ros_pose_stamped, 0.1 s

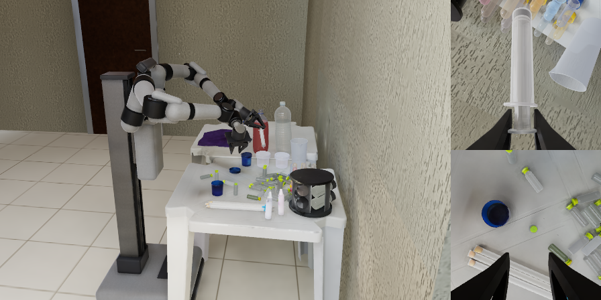R 405 -116 226, -15 39 -91, 93 36 1, 34. L 524 116 272, 83 -14 -53, -15 87 -46, 19. Camera 515 -1759 832, -9 94 -34, 100 9 0
right_pose: {position: {x: 0.4051, y: -0.1160, z: 0.2264}, orientation: {x: -0.551, y: -0.806, z: -0.123, w: 0.176}}
right_gripper: {position: 0.0343}
left_pose: {position: {x: 0.5235, y: 0.1159, z: 0.2722}, orientation: {x: -0.179, y: 0.857, z: -0.175, w: 0.450}}
left_gripper: {position: 0.0189}

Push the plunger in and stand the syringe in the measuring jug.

right_pose: {position: {x: 0.4051, y: -0.1160, z: 0.2264}, orientation: {x: -0.552, y: -0.806, z: -0.124, w: 0.176}}
right_gripper: {position: 0.0375}
left_pose: {position: {x: 0.5496, y: 0.1309, z: 0.2828}, orientation: {x: -0.168, y: 0.876, z: -0.123, w: 0.435}}
left_gripper: {position: 0.0124}
